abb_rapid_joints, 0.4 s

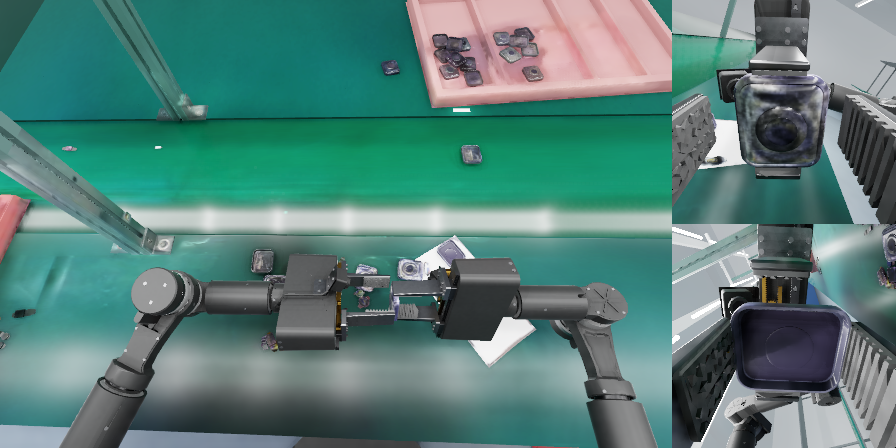R joints -81 97 97 -73 81 95 15, 477 -33 146, 0 100 0, -41 0 -91, 47. L joints -100 -98 112 -86 -83 68 57, 479 -8 151, 0 -100 0, -91 0 42, 56. Camera 367 45 636, 43 3 -90, 2 -100 -2
T_ROB_R: MoveAbsJ [-81.1,97.2,97.0,-73.3,81.0,94.5,15.4], vmax, fine, tool0;
T_ROB_R: g_MoveTo 47.0;
T_ROB_L: MoveAbsJ [-99.8,-98.3,111.9,-85.6,-83.2,67.5,57.1], vmax, fine, tool0;
T_ROB_L: g_MoveTo 56.4;

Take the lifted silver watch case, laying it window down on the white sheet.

T_ROB_R: MoveAbsJ [-80.4,90.5,94.4,-83.9,73.3,95.3,16.4], vmax, fine, tool0;
T_ROB_R: g_MoveTo 31.4;
T_ROB_L: MoveAbsJ [-101.2,-92.0,118.0,-95.2,-69.5,67.7,42.8], vmax, fine, tool0;
